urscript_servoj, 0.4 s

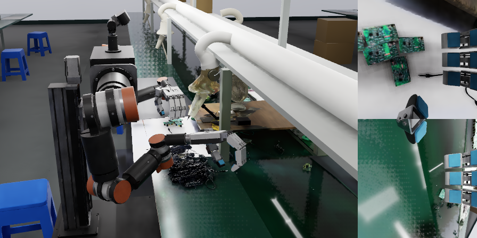R joints 98 -88 45 102 -89 -70 -119, 414 -452 159, 17 -30 -94, -47 81 -34, 52, tips -100 -59 140, -108 -124 141, -83 -143 138, -56 -158 135. L joints -80 -56 -113 103 -120 -94 -103, 273 363 76, -3 1 -100, 65 -76 -3, 41, tips -101 63 137, -102 119 137, -73 132 134, -44 143 127. Camera 42 -1768 838, 13 93 -34, 99 -14 0
servoj([1.7186, -1.5407, 0.7937, 1.7818, -1.5474, -1.2250, -2.0782]) # right
rq_move(162) # right
set_thumb([-0.100, -0.059, 0.140]) # right
set_index([-0.108, -0.124, 0.141]) # right
set_middle([-0.083, -0.143, 0.138]) # right
set_ring([-0.056, -0.158, 0.135]) # right
servoj([-1.3990, -0.9801, -1.9760, 1.7914, -2.0877, -1.6372, -1.7995]) # left
rq_move(183) # left
set_thumb([-0.101, 0.063, 0.137]) # left
set_index([-0.102, 0.119, 0.137]) # left
set_middle([-0.073, 0.132, 0.134]) # left
set_ring([-0.044, 0.143, 0.127]) # left

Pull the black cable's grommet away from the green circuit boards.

rq_move(158) # right
set_index([-0.107, -0.123, 0.141]) # right
servoj([-1.3286, -1.0305, -2.0212, 1.8546, -2.0589, -1.6157, -1.8003]) # left
set_index([-0.101, 0.119, 0.137]) # left
